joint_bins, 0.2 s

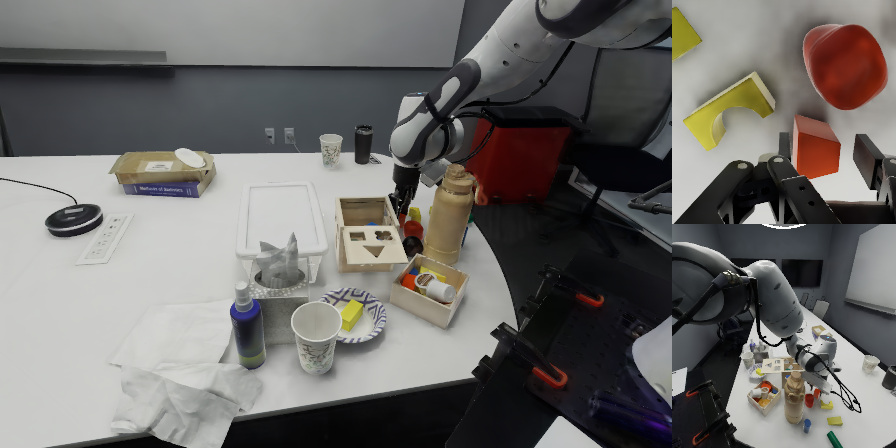R joints -30 63 8 -86 -13 148 -23, 623 -254 44, -1 1 -100, -12 99 1, 50. Camera 160 535 605, 56 -62 -56, -72 -69 4

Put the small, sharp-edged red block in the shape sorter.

128 128 128 128 128 128 128 145
